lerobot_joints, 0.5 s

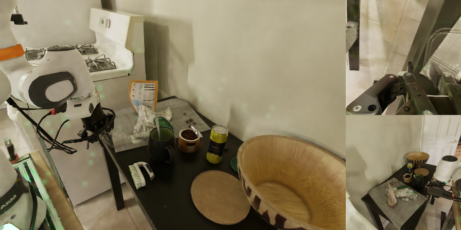R joints -52 -7 84 -175 17 181 97, 301 116 54, 16 -3 -99, 98 14 16, 30. Camera 106 -430 512, 61 59 -53, 72 -70 4
{"j1.pos": -51.7, "j2.pos": -6.7, "j3.pos": 84.1, "j4.pos": -174.7, "j5.pos": 17.2, "j6.pos": 180.7, "j7.pos": 97.4, "grip.pos": 34}

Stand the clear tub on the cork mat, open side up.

{"j1.pos": -115.6, "j2.pos": -8.0, "j3.pos": 140.6, "j4.pos": -172.8, "j5.pos": -13.2, "j6.pos": 188.9, "j7.pos": 119.3, "grip.pos": 34}
